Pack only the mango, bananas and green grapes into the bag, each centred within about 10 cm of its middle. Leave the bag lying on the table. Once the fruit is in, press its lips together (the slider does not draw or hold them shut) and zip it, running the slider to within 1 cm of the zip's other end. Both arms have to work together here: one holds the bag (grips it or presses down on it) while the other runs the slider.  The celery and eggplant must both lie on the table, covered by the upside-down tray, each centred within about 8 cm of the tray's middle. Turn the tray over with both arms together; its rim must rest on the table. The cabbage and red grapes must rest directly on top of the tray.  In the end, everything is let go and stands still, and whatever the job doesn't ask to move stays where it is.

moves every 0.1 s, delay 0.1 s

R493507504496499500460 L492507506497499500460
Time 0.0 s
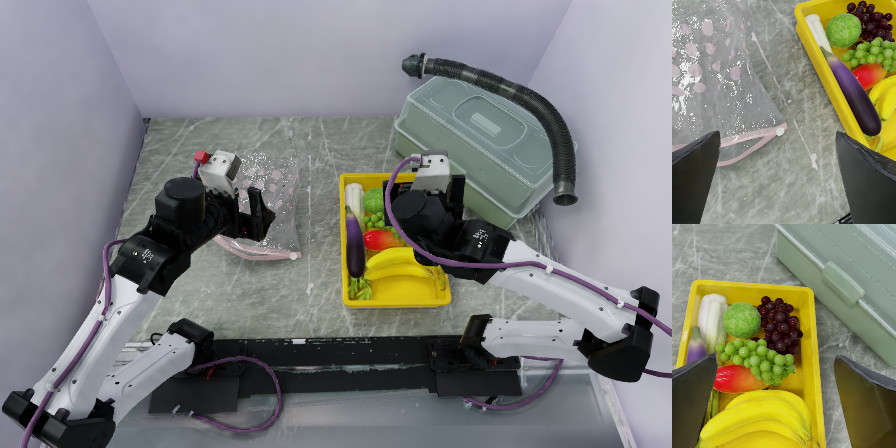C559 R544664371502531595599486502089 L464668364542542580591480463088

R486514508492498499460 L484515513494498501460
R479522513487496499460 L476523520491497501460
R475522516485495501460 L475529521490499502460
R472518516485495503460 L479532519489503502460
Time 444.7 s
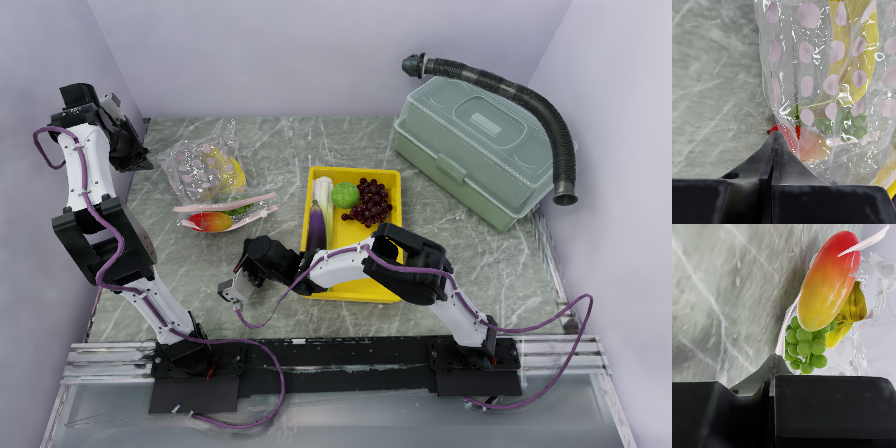C559 R448722370425551543454414521000 L395687401501585553586472543000

R507493486500499500500 L500503462499502500500
R506493485500498500500 L503511461498502499500
R507493485500498500500 L505519457497502498500
R508496487 L504526466
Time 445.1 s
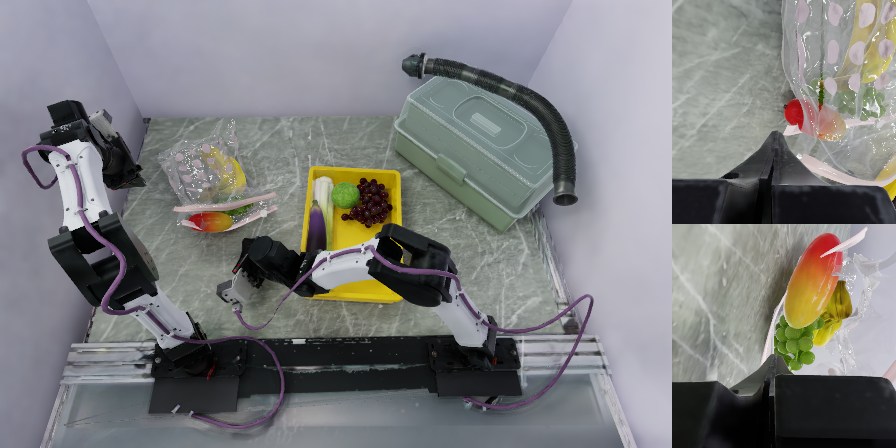C559 R447718368423548542456412519000 L394690387500587549585474546000

R508499489 L505532477502503500500
R508503491 L506533488504504501500
R509506491 L505534494504504501500
R509507491499499497500 L502529498506504502500
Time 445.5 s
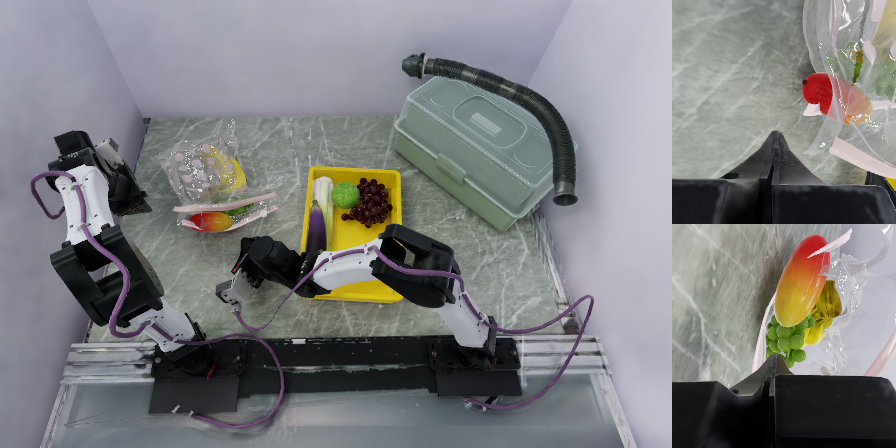C559 R447716367422547542457412519000 L396700380501588547584474547000

R509507491499499497500 L501524500506503502500
R507506492 L501519500506503502500
R503502495 L501512501506503502500
R502500498 L501510501506503502500
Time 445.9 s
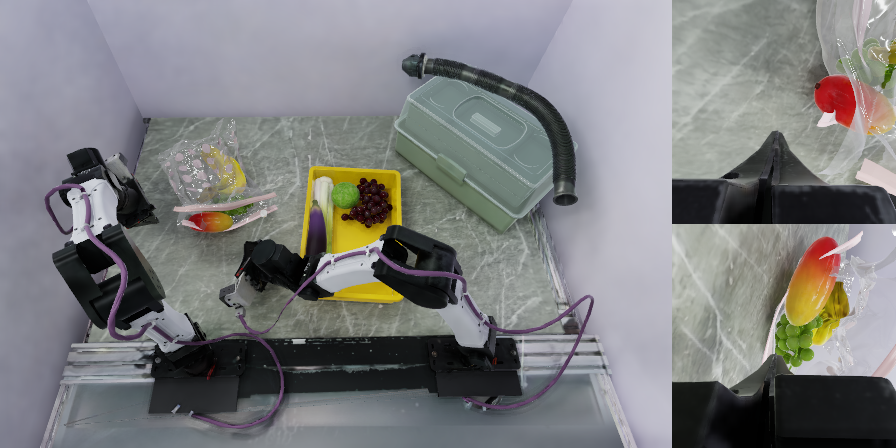C559 R449717365423548541455413519000 L396709379501588547585474547000

L501509499505503501500
R502502501 L502508499505503501500
R501503501 L502508498504502501500
R501503501 L503508498504502501500
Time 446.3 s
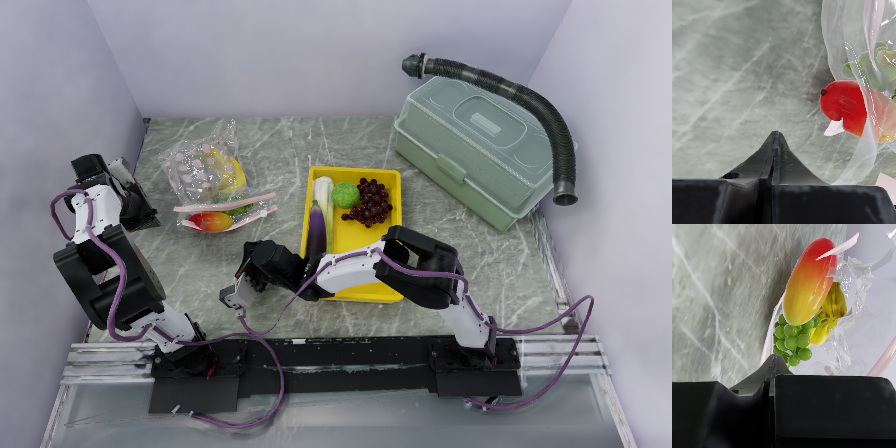C559 R449717365422548541456412519000 L396712379500587549585474546000

R501503501 L503508498503502500500
R501503501 L503507498503503500500
R501503501 L503505498503502500500
R501503501 L503504498503502500500
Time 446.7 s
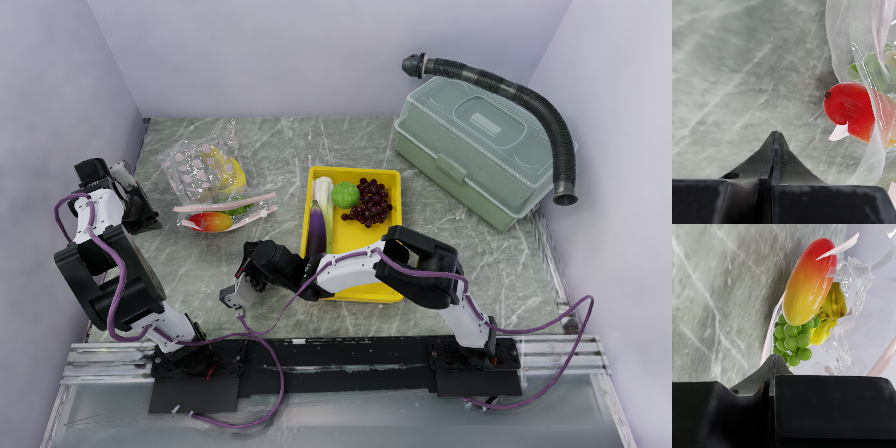C559 R449717365422548541455412519000 L396714379500587549585474546000

R501503501 L503503497502502500500
R501503501 L503501498502502500500
R501502501 L503500498502502500500
L503500498502502500500
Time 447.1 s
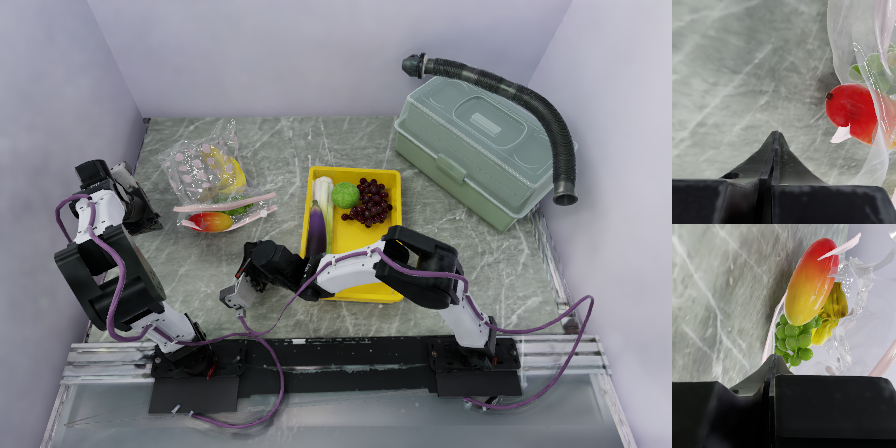C559 R449717365423549541455413519000 L396715379500587549585474546000

L503500498502502500500
L502499498
hold
hold
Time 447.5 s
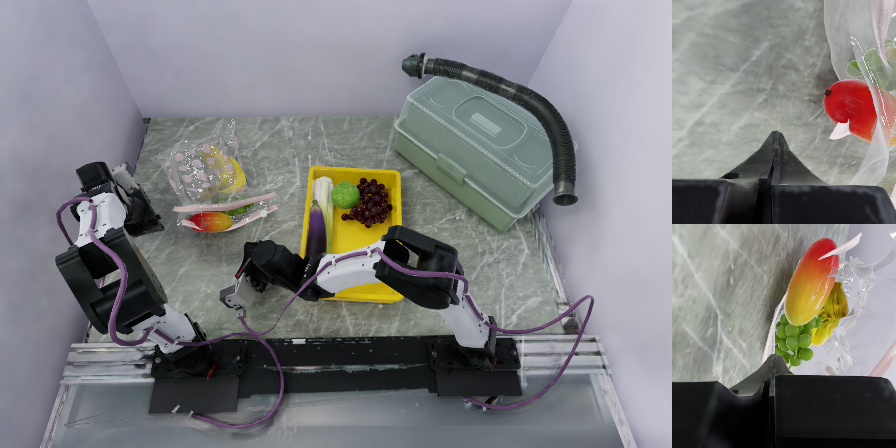C559 R449717365423549541455413519000 L397714378500586551586474544000

hold
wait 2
R499501503 L501503501499500498500
R498501505500501501500 L503505502
R496500508 L503506503499500496500
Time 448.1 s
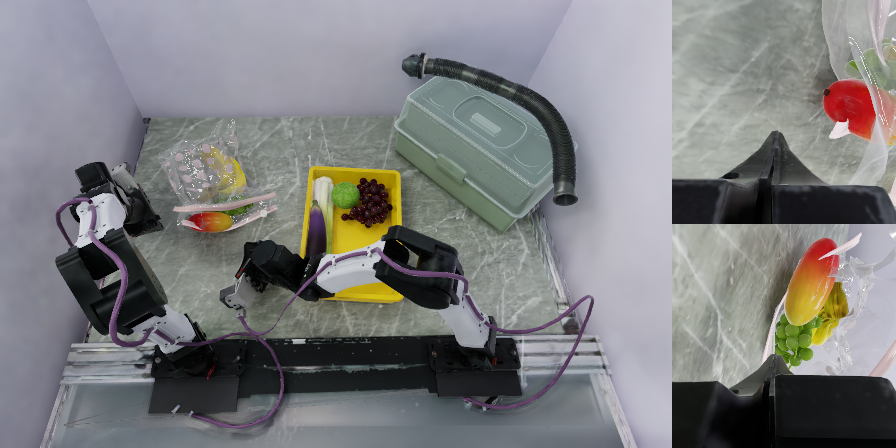C559 R449717365423549541455413519000 L397714378501586552586473543000

R495500510501501501500 L504508504499500495500
R494500512 L505510504498500494500
R492500513502501502500 L504512504498500494500
R491500511 L503510504498500495500
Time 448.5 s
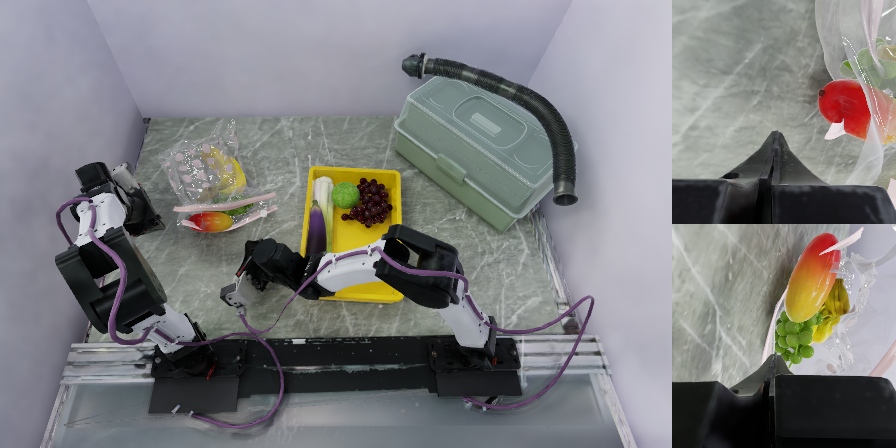C559 R450717366423549542455413519000 L398715379503585552586471542000

R489499511502501502500 L503509505498499495500
R489497512502500503500 L504509505498499495500
R487495515503501504500 L504510505498499494500
R488495516503501503500 L505510506498499493500
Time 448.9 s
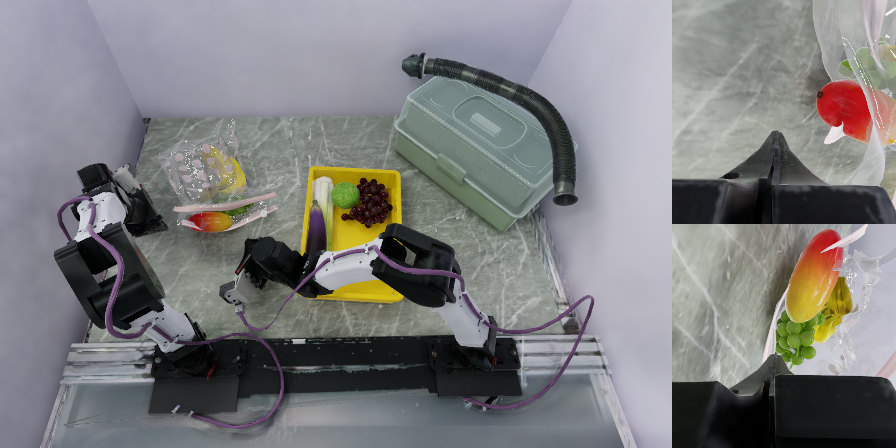C559 R449718368424548542455413520000 L399717379506586551585469542000

R488496515503500503500 L505510507498499493500
R488495514504500504500 L505509507498499493500
R489495512503500503500 L504507507499498494500
R488495513503500504500 L504506507499498494500
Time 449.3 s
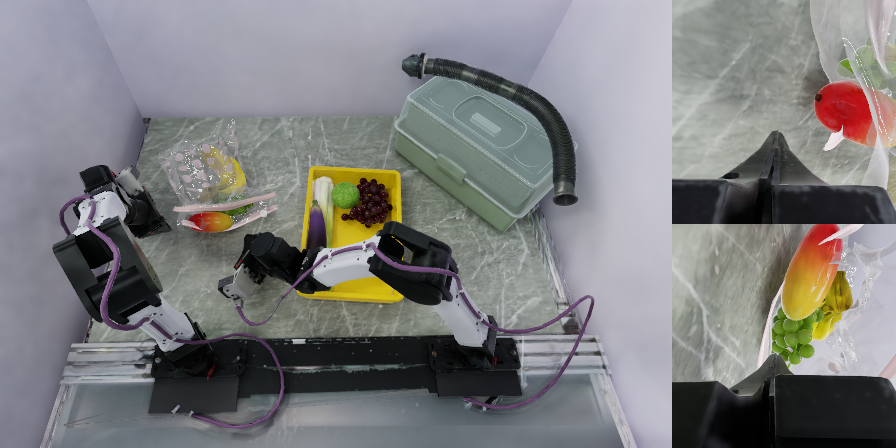C559 R448718371424548544457412520000 L400720380511586550584465541000

R487494513504500504500 L504505508499498494500
R487494514504500504500 L504507508499498494500
R487495515504499504500 L505508508498498494500
R487495515504499504500 L505507509499498494500
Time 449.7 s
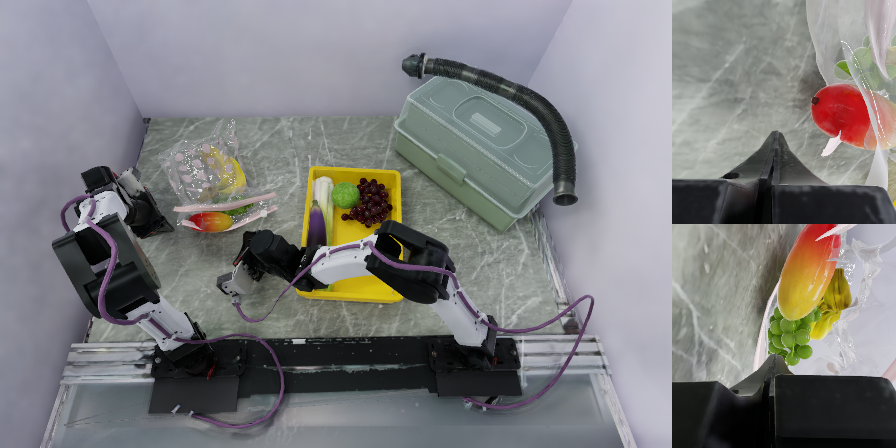C559 R447718373424547545457412519000 L401721381514585550583462541000

R487494514504499504500 L505506508499498494500
R487495513503499504500 L505505508499498495500
R486495512503498504500 L506505508499499496500
R487496513503498504500 L508506508499499497500
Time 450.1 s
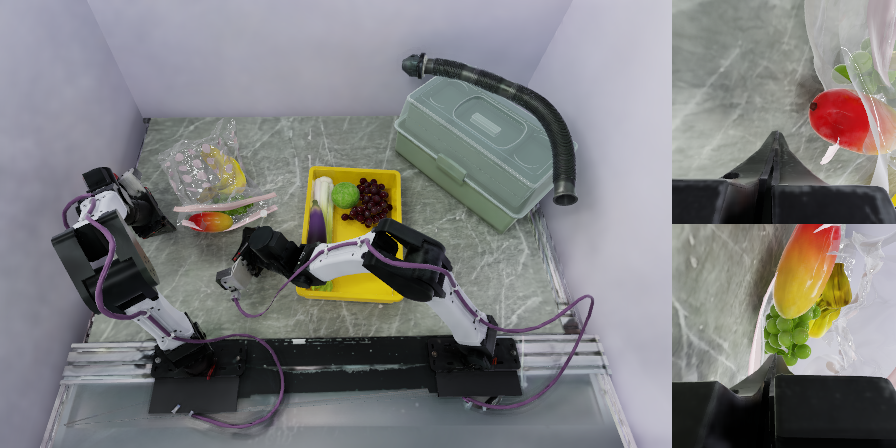C559 R446718376424546547458411519000 L402722381515585550582460542000

R487497513503498504500 L508507508498499497500
R487498513503498504500 L510508508498499497500
R486498512503498504500 L510510506497498497500
R486497511503497504500 L510510505497498497500
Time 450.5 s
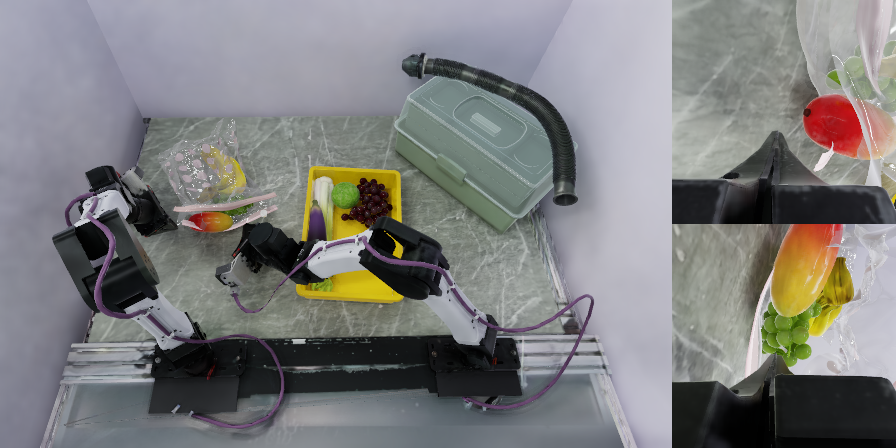C559 R446719380425545548459411519000 L403722383516584551582460541000

R486497511503497504500 L509511504497498497500
R486498511503497504500 L508511502497498497500
R485499510502497504500 L507511501496498497500
R484501509502497504500 L507511500496498497500
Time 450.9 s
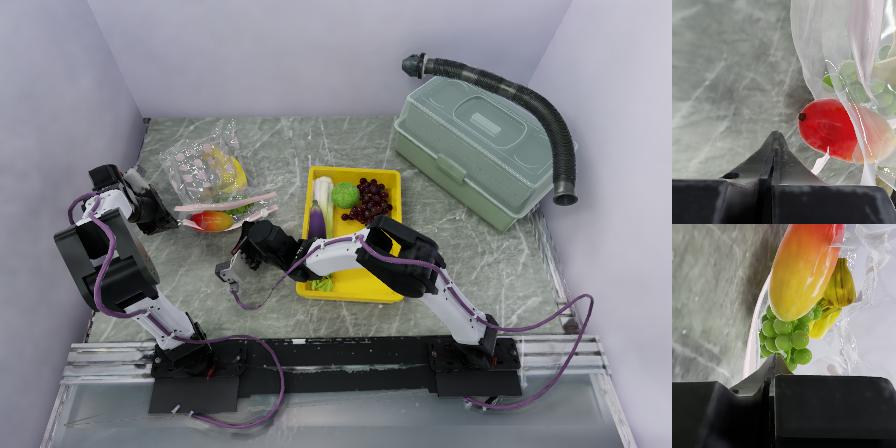C559 R445720382424544548460410518000 L403722384516584553582459541000

R485500507502497503500 L507510500496499497500
R484499506502497503500 L507510500496499497500
R484499506502497503500 L507510500496499497500
R483500506502497503500 L506510499496499498500
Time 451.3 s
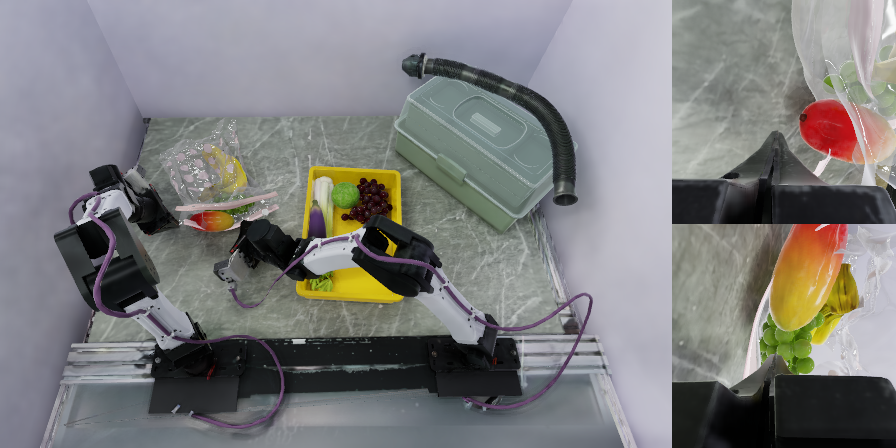C559 R443721383424544548460410518000 L404723385516584552581459541000

R486502505502497503500 L505507498496499498500
R486502503502497502500 L501502498
R485501501502497502500 L497498499
R481497501502498503500 L497498499
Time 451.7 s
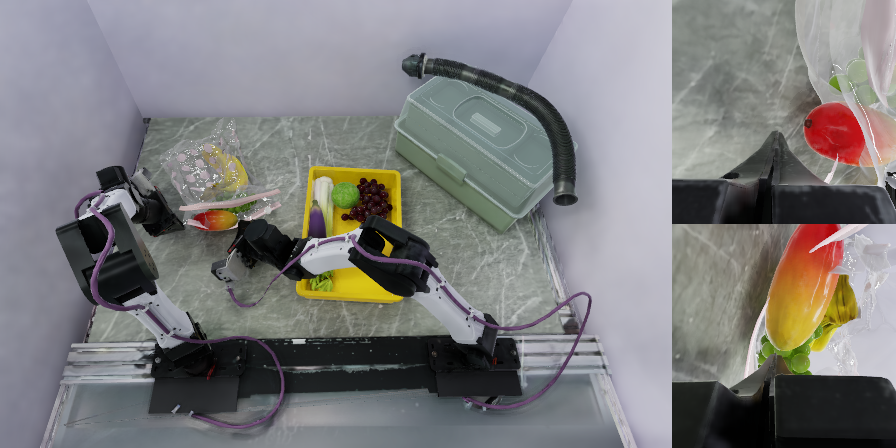C559 R441723383424544548460410518000 L406725385518585550580458543000

R482497500502498502500 L497498499
R484498499502498502500 L497498499
R484502497 L497498500
R483504495 L498498500
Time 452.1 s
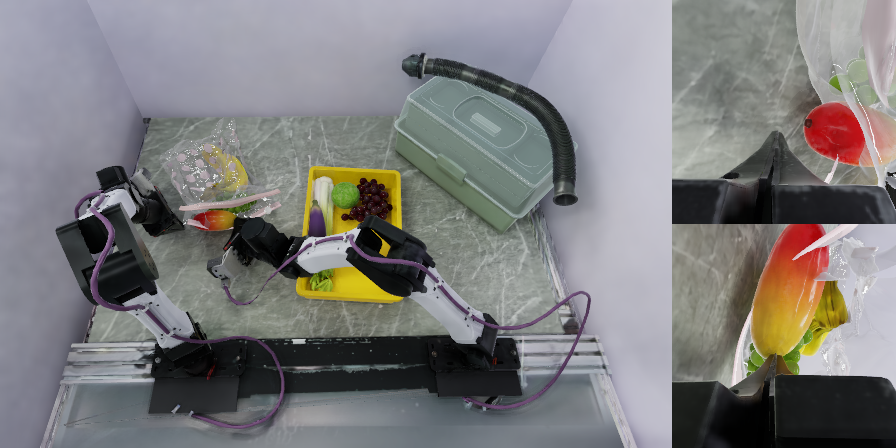C559 R439721384423541548462409517000 L406725384518585549580458543000

R484504495 L498497501
R483503493 L498497501
R483502492 L498497502
R481502492 L499497503
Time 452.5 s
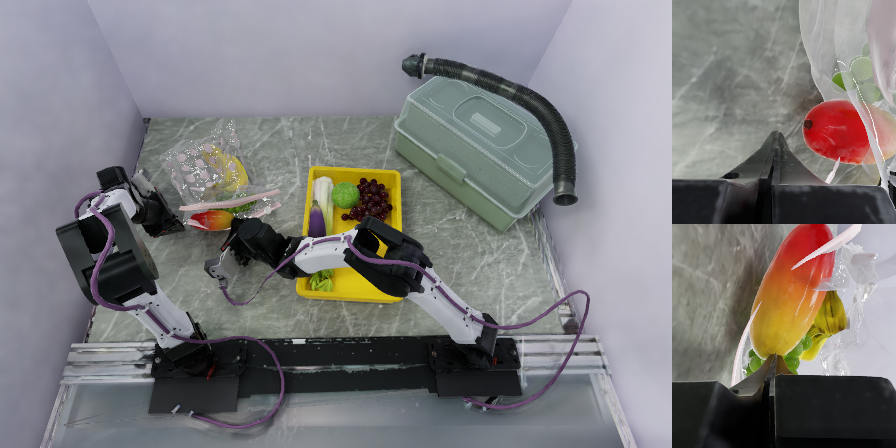C559 R437721384423541548462409517000 L406726384518586548580458544000

R484503492 L499497503
R484504492 L499497503
R484505493 L499497502
R483504493 L499498501
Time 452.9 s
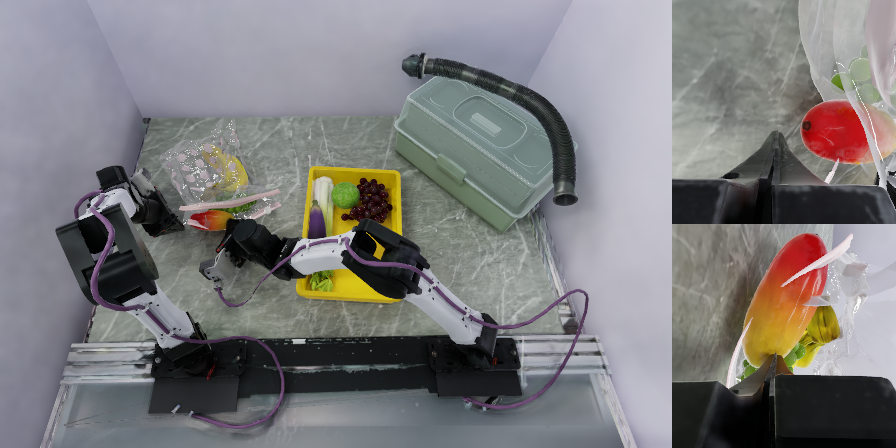C559 R434721383422541548462409516000 L406725384518585549580459544000

R485505493
R485505492501498501500
R484505492
R482505492
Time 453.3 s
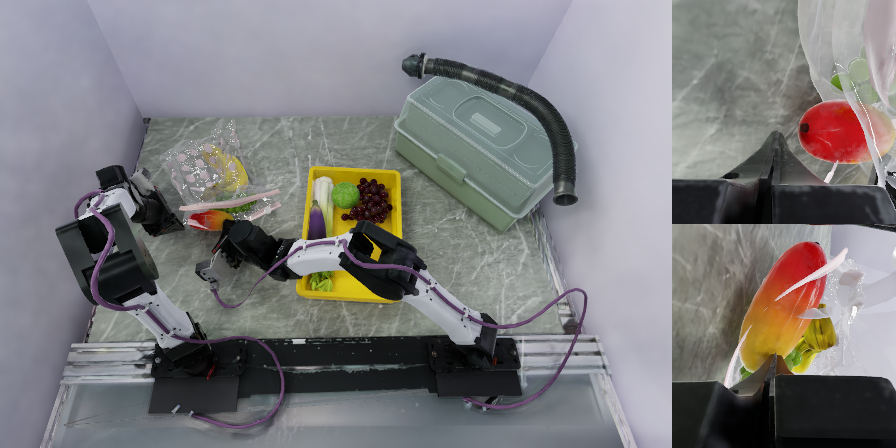C559 R432721382422541548462409516000 L406725384518585549580459544000

R484504493
R487504493
R490504494
R491504495
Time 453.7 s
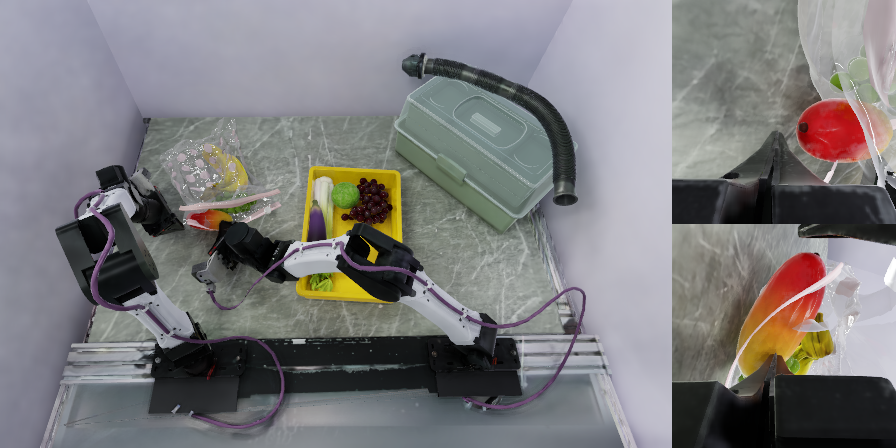C559 R431721382422540548463408515000 L406725384518585549580459544000

R491504496
R491504495
R492504495
R495504496
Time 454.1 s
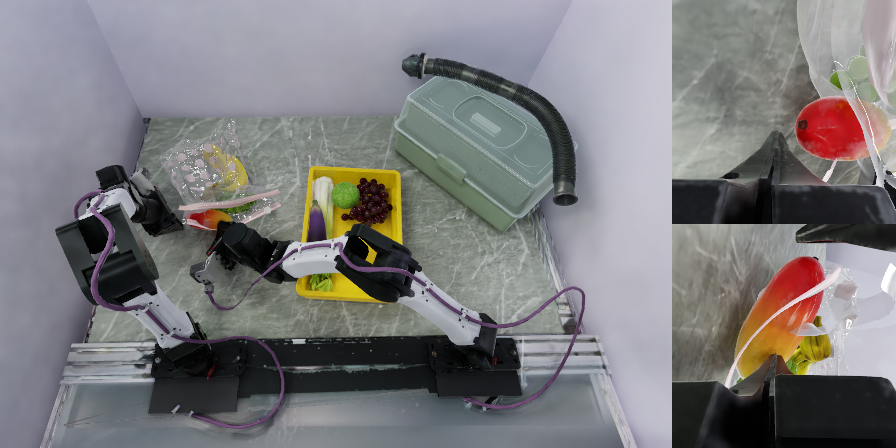C559 R429721381421539548463408515000 L406725384518585549580459544000

R498503498
hold
hold
hold
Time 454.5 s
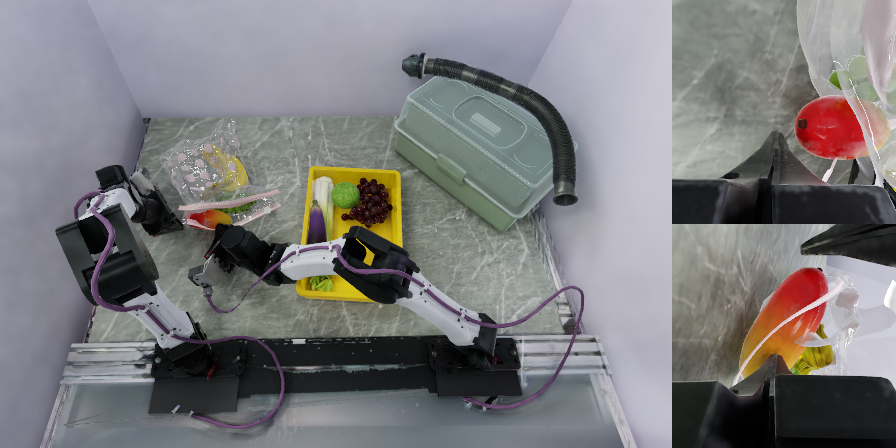C559 R428722380421539547463408515000 L406725384517585549580459544000

hold
R506497496
R511494492499500499500
R518492488
R522487486
R525479491499500501500
R524475498
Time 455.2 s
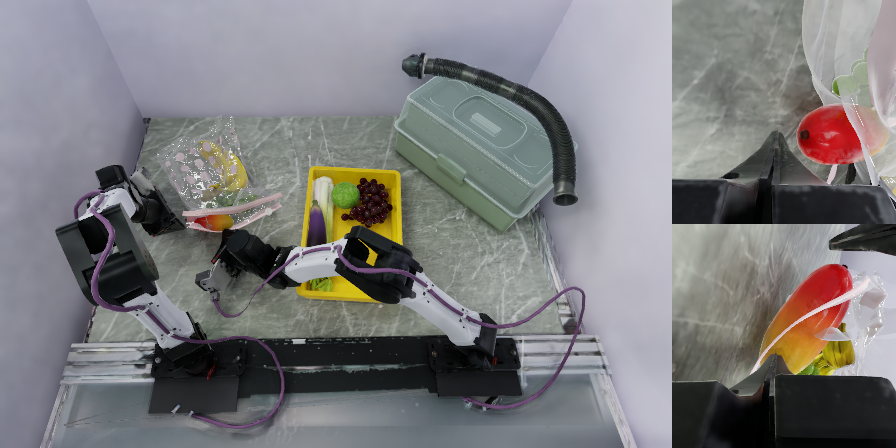C559 R433725378423544546459410516000 L406725384517585549580459544000

R524475504500499502500
R523479508
R519482509
R517485512
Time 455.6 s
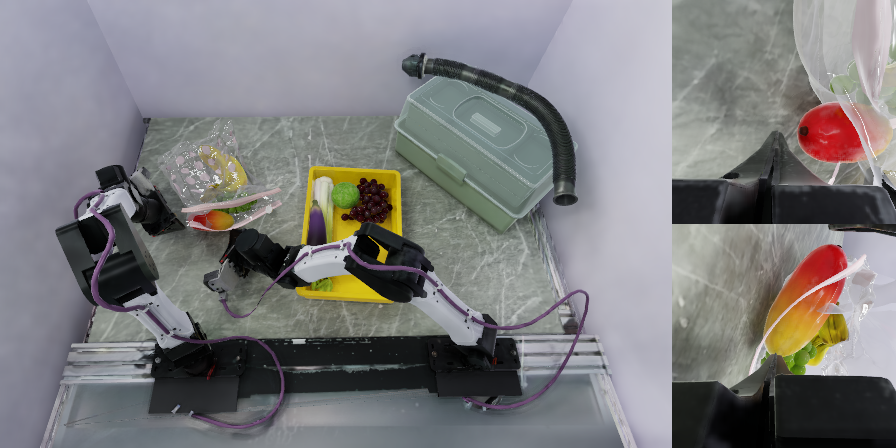C559 R438723377423545546458411517000 L406725384517585549580459544000

R513485511
R512485510501499502500
R511485508
R511486508
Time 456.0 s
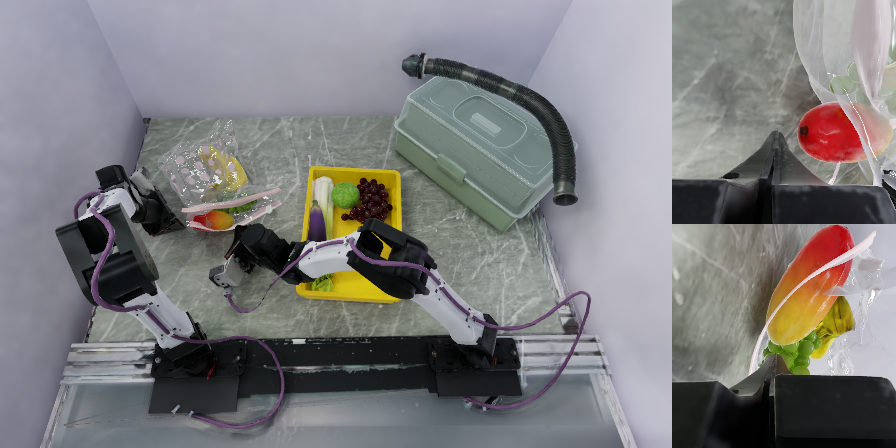C559 R440723380423544545459411517000 L406725384517585549580459544000

R511487509501499500500
R511487510
R512488511
R510488508
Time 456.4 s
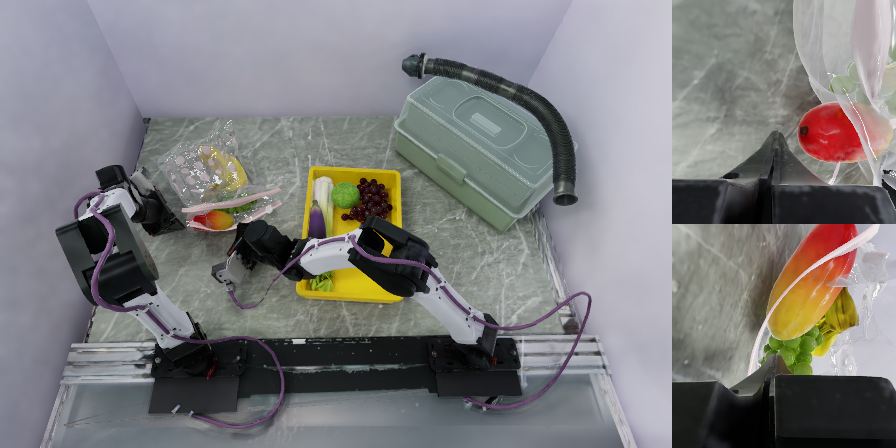C559 R441723382423545545459411518000 L406725384517585549580459544000

R508488504
R507487501
R506487500
R506487500
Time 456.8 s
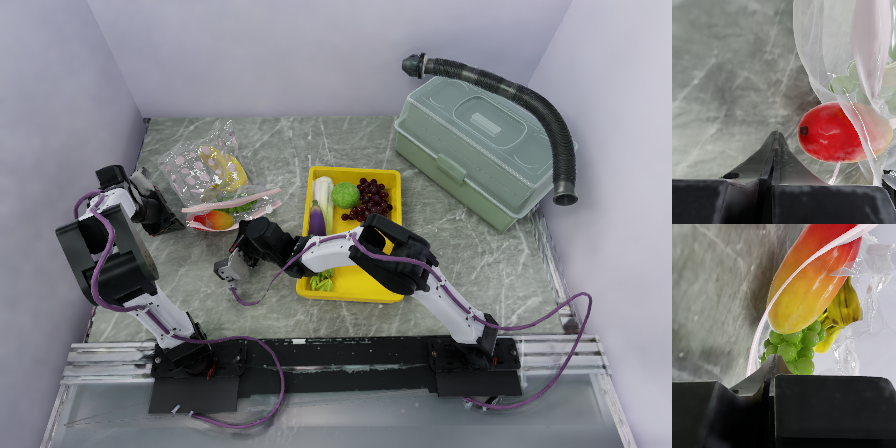C559 R442723384423545545458411518000 L406725384517585549580459543000

R506487501
R504488502
R502490502
R500495501
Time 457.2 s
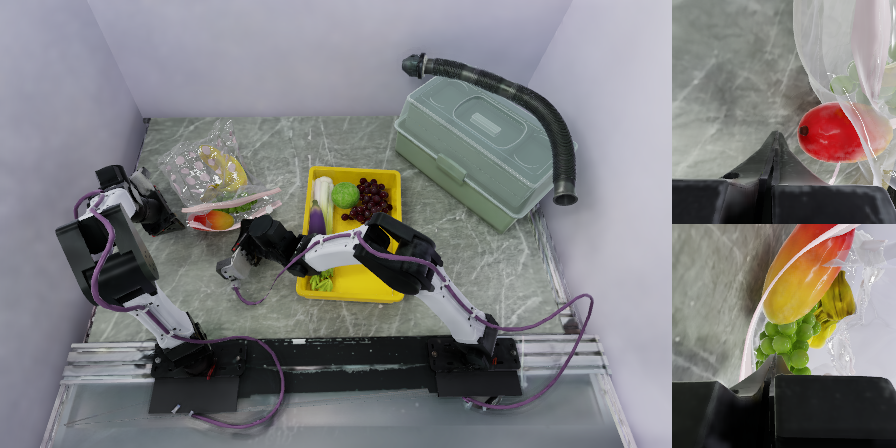C559 R444720384422544545459410517000 L406725384517585549580459543000

hold
R500503499
R500503499
R500503500
R499503500
R499502500
R499502500
R499502500
R499502500
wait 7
R498504501
R496506502499500499500
R494508503
R492510504499500498500
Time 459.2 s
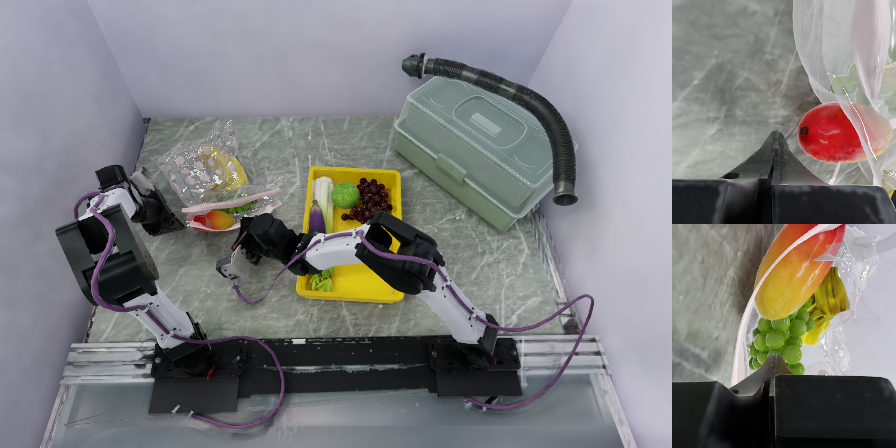C559 R444720384422544545459410517000 L406725384517585549580459543000

R492512503498500497500
R493513503498500497500
R492511501498500497500
R491510500
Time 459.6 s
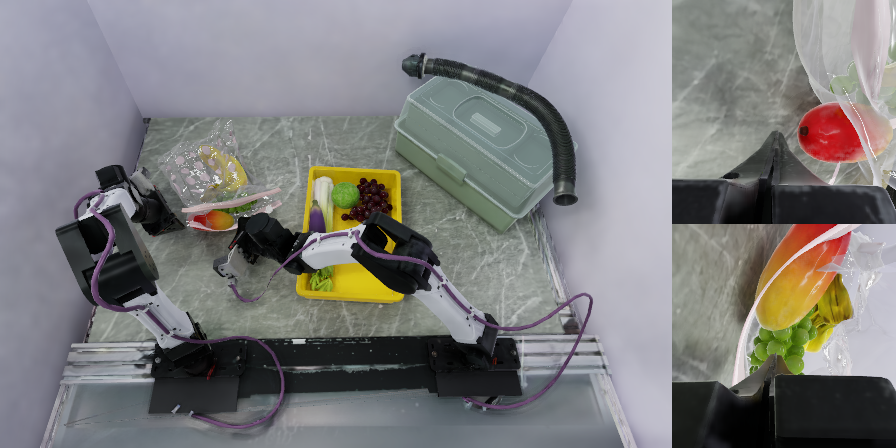C559 R441722385423545545458411517000 L406725384517585549580459543000

R491509499
R491508499
R491507497
R490507495
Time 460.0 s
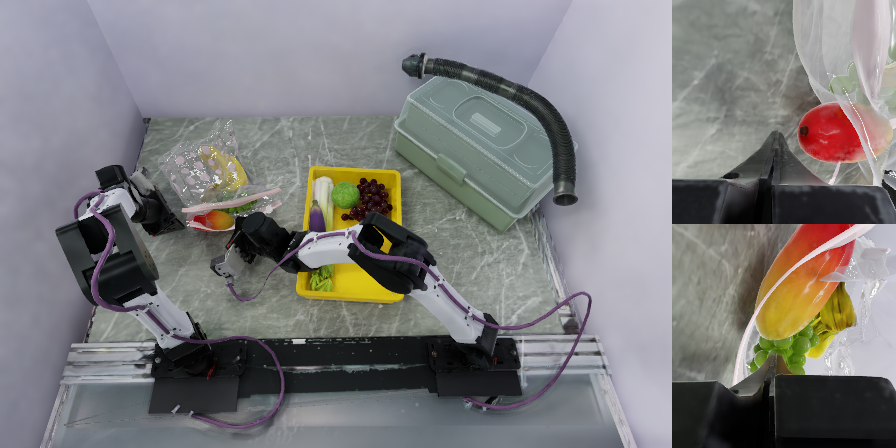C559 R439722386423546545457411517000 L406725384517585549580459543000

R489507493
R487507492
R487507492
R488506493
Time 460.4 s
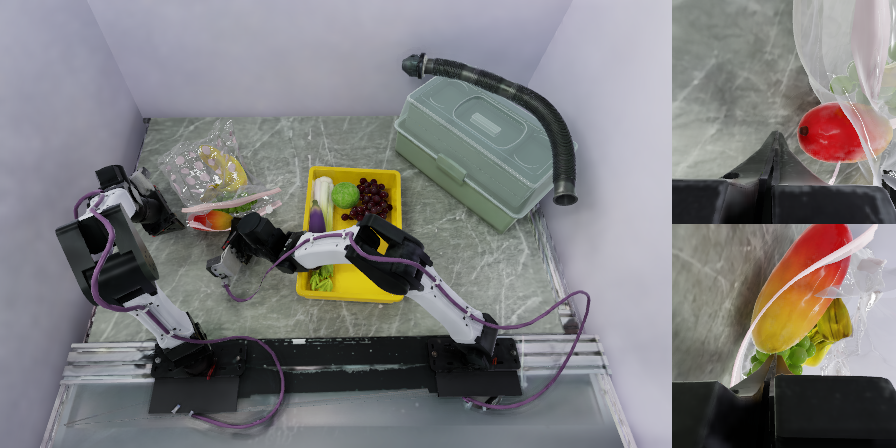C559 R437723385423546544457411517000 L406725384517585549580459543000

R489506494
R490506494499502500500
R489505493
R488506492
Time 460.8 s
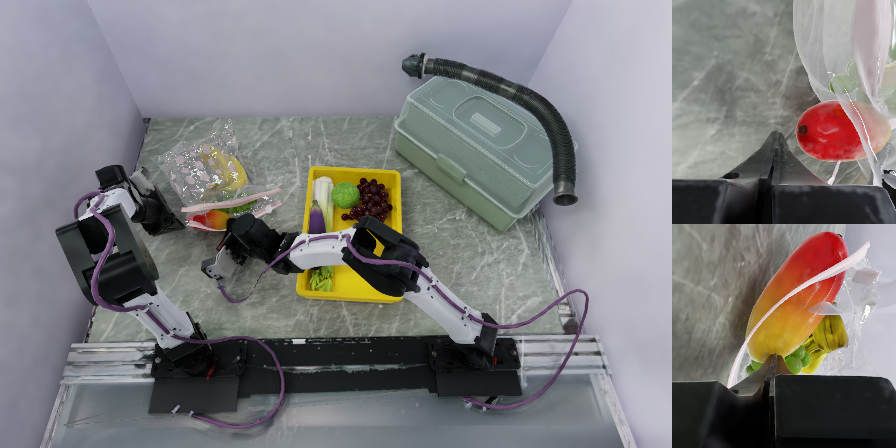C559 R434723385423546545457411516000 L406725385517585549580459543000

R487505492499501501500
R486505491
R486506491499500502500
R486507491
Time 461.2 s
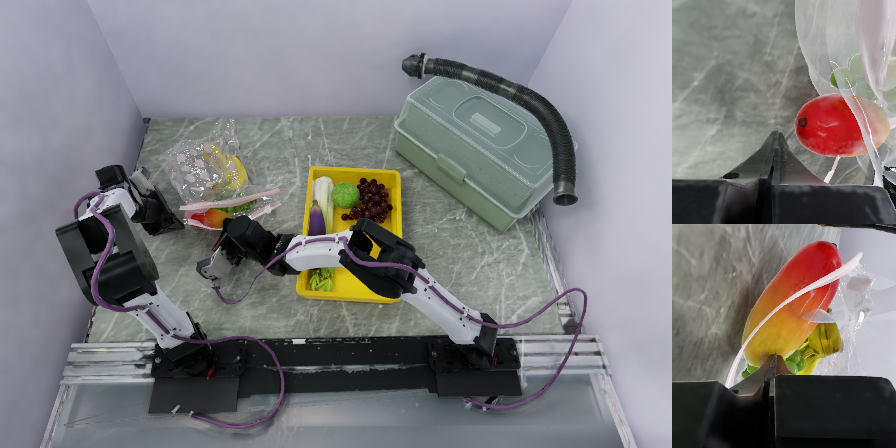C559 R431722384423544546458411515000 L406725385517585550580459543000

R490508492
R492508492
R494509492
R494509492
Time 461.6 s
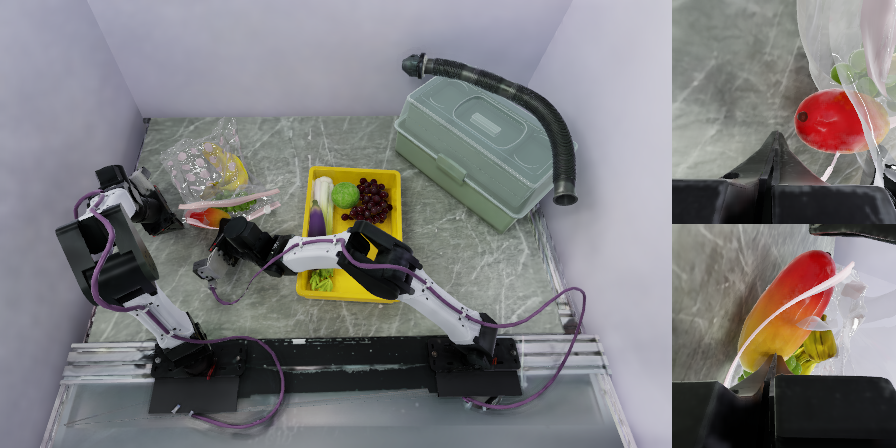C559 R430722384423543546459410515000 L406725385517585550580459543000

R495509493
R495508494
R496508494
R498507496
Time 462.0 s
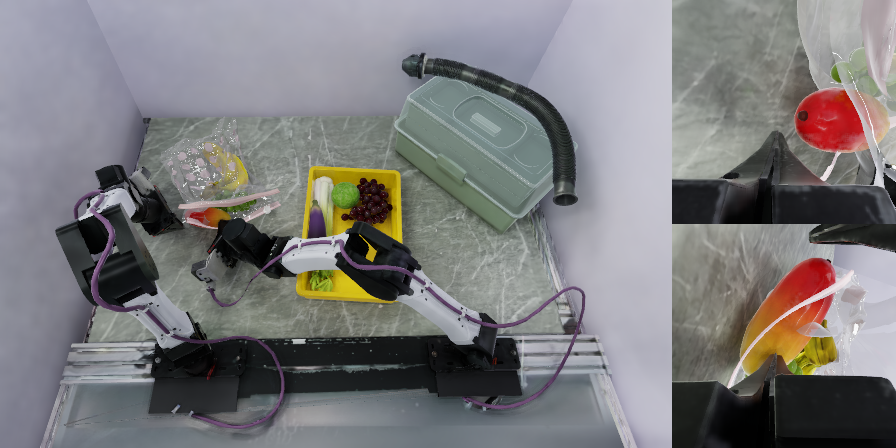C559 R429722383422543546459410515000 L406725385517585550580459543000

R500505498
hold
hold
hold
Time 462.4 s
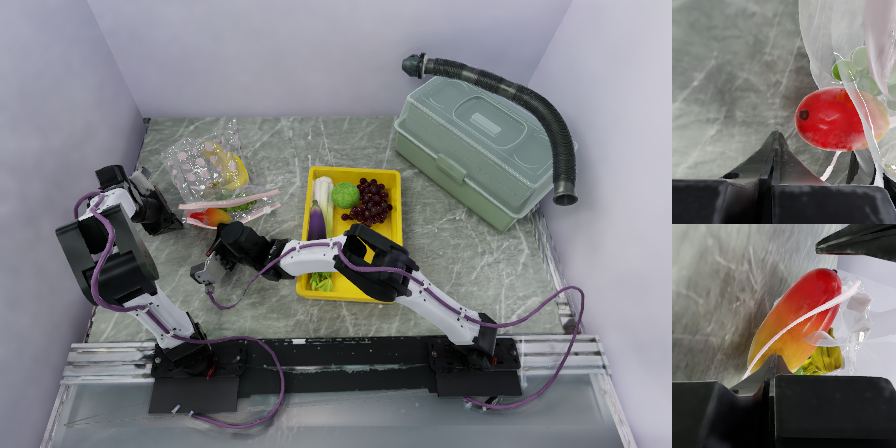C559 R429724382422544545459410517000 L406725385517585550580459543000

R499498498501499500500 L492490499
R498497495502498501500 L485479498
R496495492503497501500 L479465500501500502500
R494494490504495502500 L475455505503499504500
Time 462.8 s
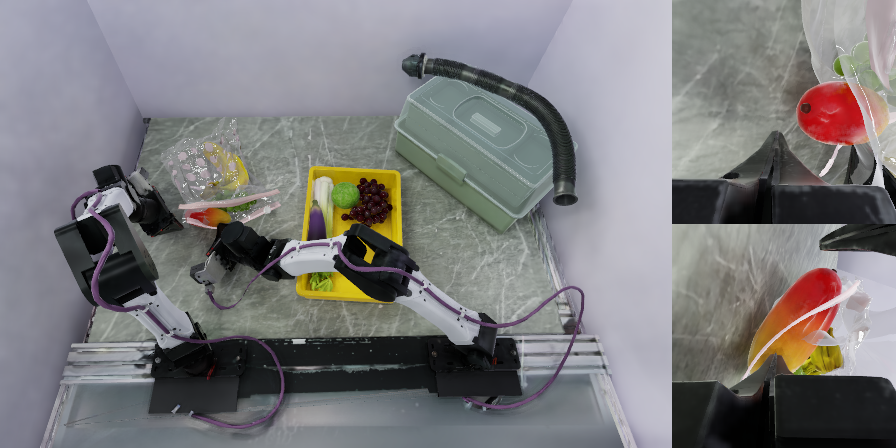C559 R428724381422544545459410517000 L403722384518585549579458544000

R494494491504496502500 L483464504502500504500
R493494492504496502500 L493463506503500506500
R494495495504496501500 L498460509504499508500
R493495496504496501500 L499453514505497512500
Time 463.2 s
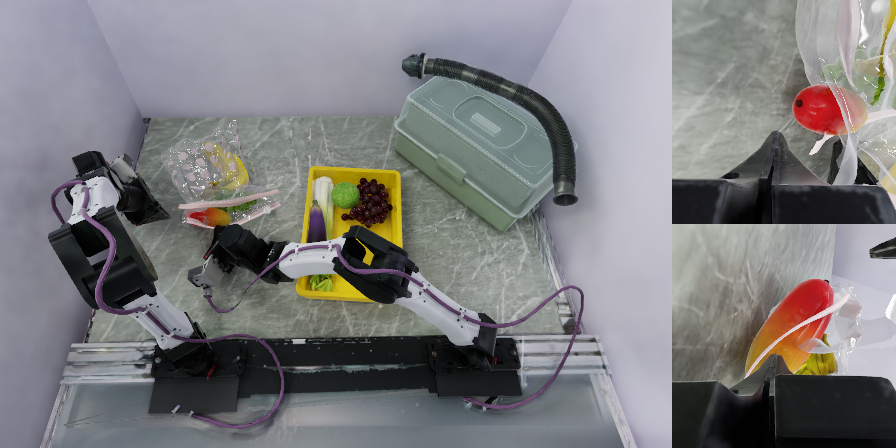C559 R427723379421543544460410515000 L400712386515585551580459544000

R493494497504497501500 L496458514505496512500
R491493497504497502500 L495457515505494512500
R489493496504496502500 L493459515504492512500
R489492496504496502500 L493455517504491513500
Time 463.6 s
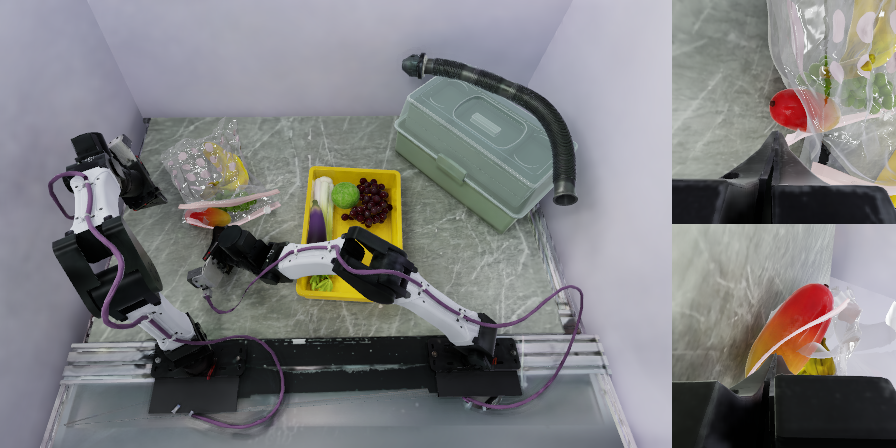C559 R426723379420542543460410514000 L400701391507582556584464542000

R490492496504496501500 L494460515504492512500
R492492497504497501500 L493461520505493512540
R494493497504497501500 L491463525506493512540
R495493498503497501500 L490462533507493513540
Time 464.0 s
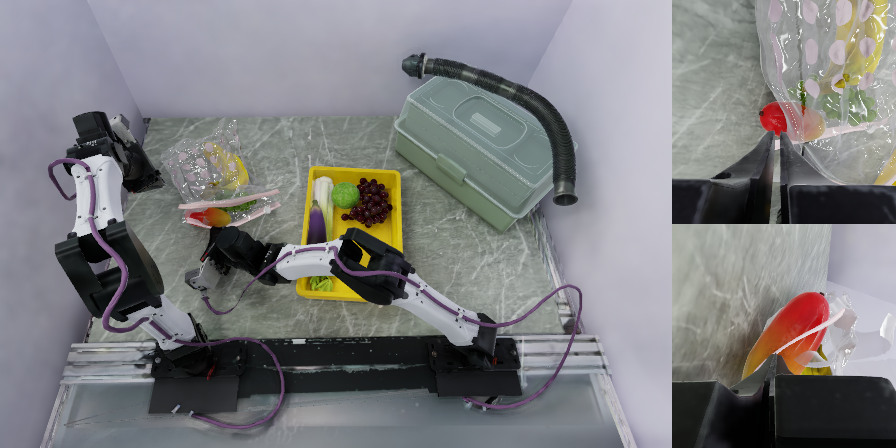C559 R424723378420541543460409513000 L401691396500580560585469542022

R496493498503498501500 L491472529505494511513
R496493498503498501500 L489489533503495508509
R496493499503498501500 L487501538502497505500
R497493499502498501500 L487502547503499504500
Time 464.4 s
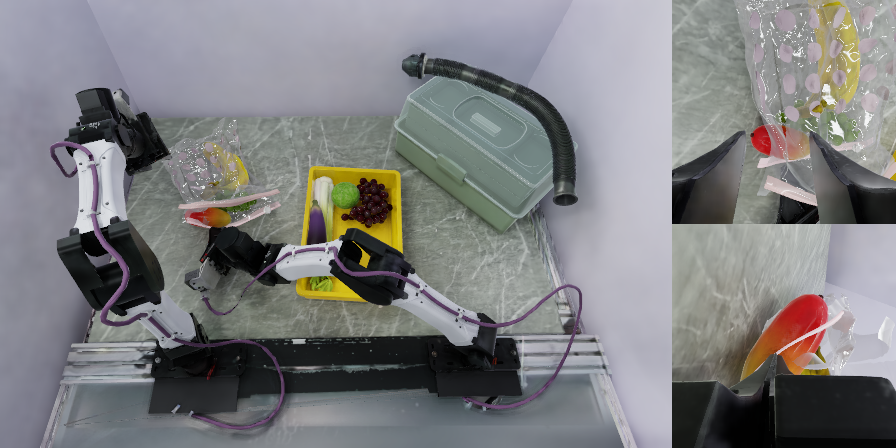C559 R424723378419541543460409512000 L401683404494576565588473540050

R497493500 L489499542504500504500
R498494501 L490495545507501505500
R499494501 L491493548509502505500
R500496501 L491492556510503506500
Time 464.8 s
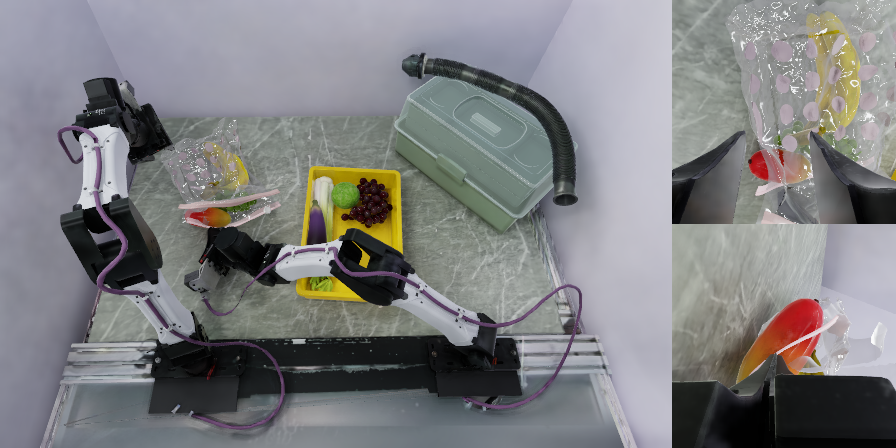C559 R423723377419541542459409510000 L399686414494576564588474539050

R501497501 L492495549509503505500
R501498501 L494497548508504505500
L494496549508505505500
L493493556510506505500
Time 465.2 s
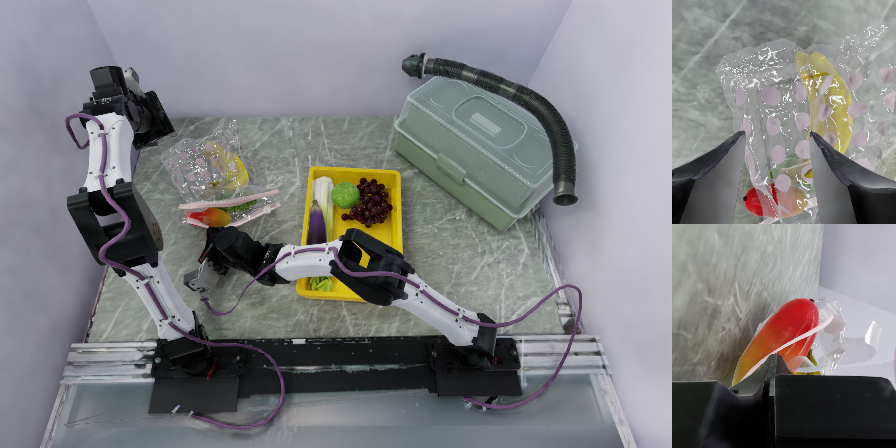C559 R423722378418540542460409509000 L397686428495573568590474534050

L495495547509505505500
L496502545508506504500
L496505545508506504500
L495504553509507505500
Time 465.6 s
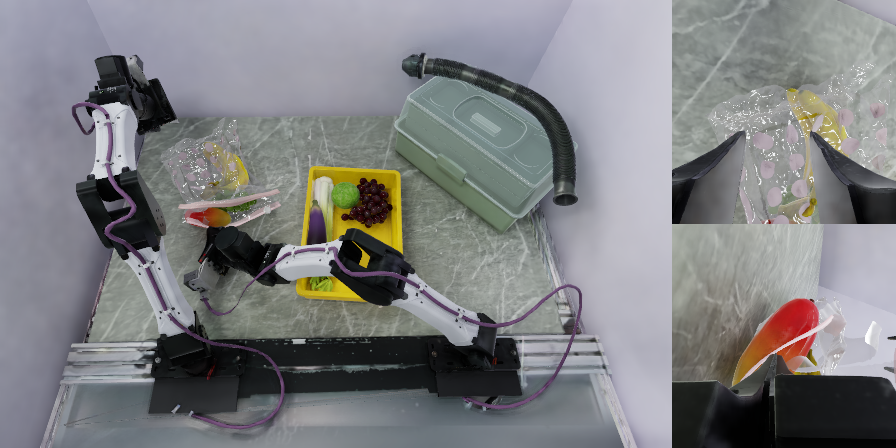C559 R423722378418540542460409509000 L396688440498569572592473528050

L496505543508506504500
L498517533504504503500
L498527524501502502500
L496532525500501501500
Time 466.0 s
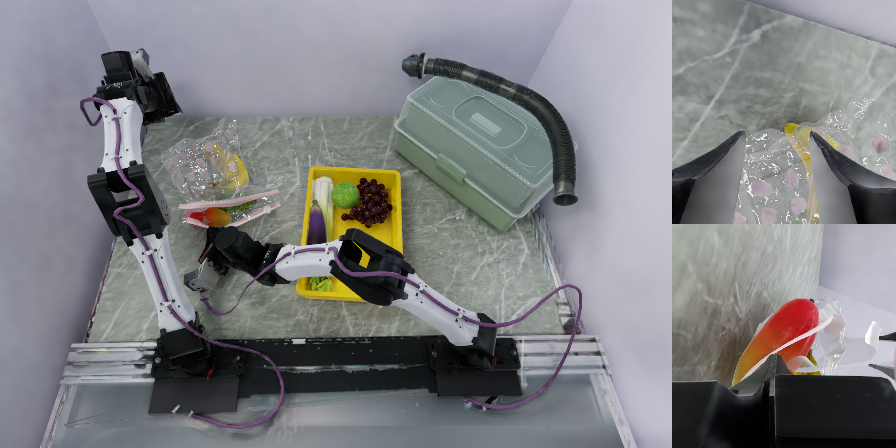C559 R423722378418540542460409509000 L395693450501568574593473524050

L496527523
L496530521501501501500
L497532518501500501500
L496535520501500501500
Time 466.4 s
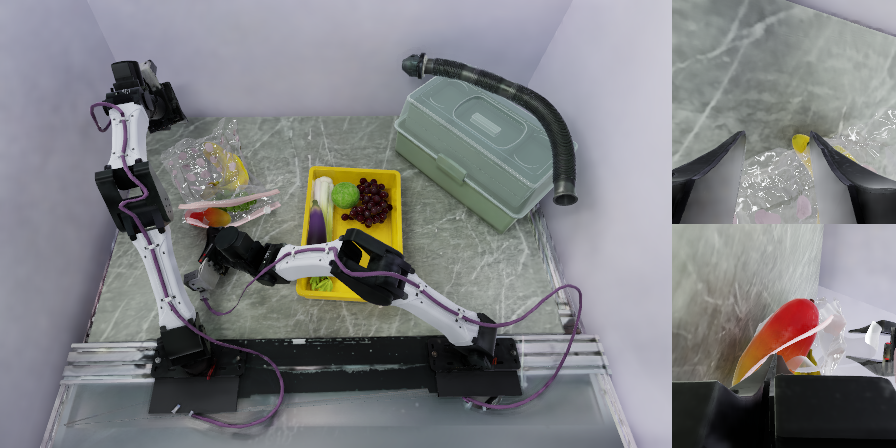C559 R423722378418540542460409509000 L395704453503571571593472524050

L496530518
L497534514499500500500
L498528511500500500500
L498520512501500501500
